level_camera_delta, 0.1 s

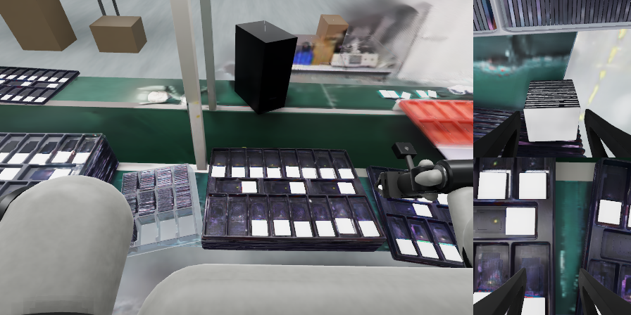R 442 541 403, 1 85 53, 100 0 -1, 47. L -419 663 315, -8 100 -1, 20 1 -98, 57. Base. Camera 656, 1 73 69, 100 -2 0

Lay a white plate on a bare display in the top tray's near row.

R500500500500500500501 L500499500500500500487 B500500500
